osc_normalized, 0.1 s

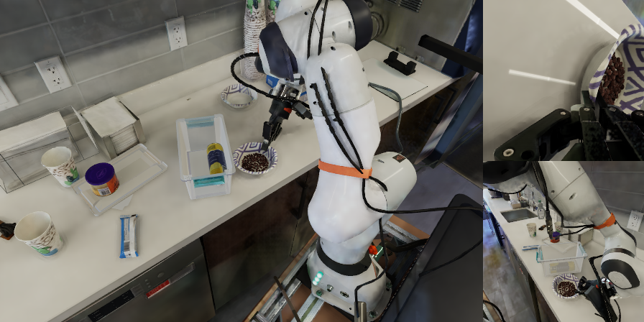R 395 -206 29, -10 69 -72, -8 72 69, 7. Camera -82 464 854, 44 -51 -74, -76 -65 -1

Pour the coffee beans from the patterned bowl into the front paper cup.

[0.000, 0.000, 0.000, 0.000, 0.000, 0.000, 0.85]
